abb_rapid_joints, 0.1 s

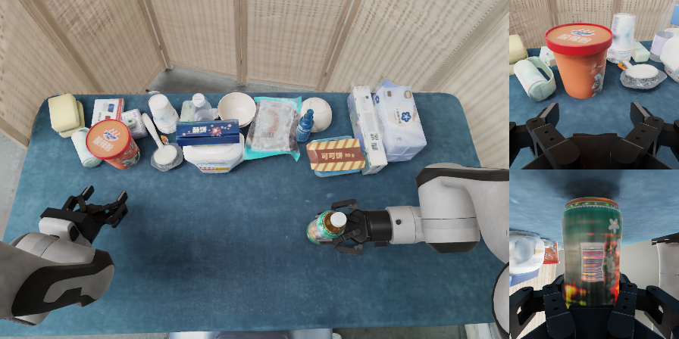R joints -16 27 -8 -138 65 94 -34, 381 -185 95, -1 97 -23, -100 -2 -2, 49. L joints -5 17 28 -154 -142 122 119, 479 371 75, 88 -15 -46, -15 -99 2, 85. Camera 255 -1 841, 35 -2 -94, 0 -100 2
T_ROB_R: MoveAbsJ [-15.6,27.2,-8.3,-137.5,64.9,93.6,-33.6], vmax, fine, tool0;
T_ROB_R: g_MoveTo 49.1;
T_ROB_L: MoveAbsJ [-5.5,16.6,28.5,-153.7,-141.6,122.1,118.5], vmax, fine, tool0;
T_ROB_L: g_MoveTo 84.7;

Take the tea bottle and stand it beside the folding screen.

T_ROB_R: MoveAbsJ [-16.1,30.3,-7.8,-135.5,65.7,92.1,-33.1], vmax, fine, tool0;
T_ROB_R: g_MoveTo 39.1;
T_ROB_L: MoveAbsJ [-5.5,22.3,26.6,-150.7,-148.2,118.4,120.6], vmax, fine, tool0;
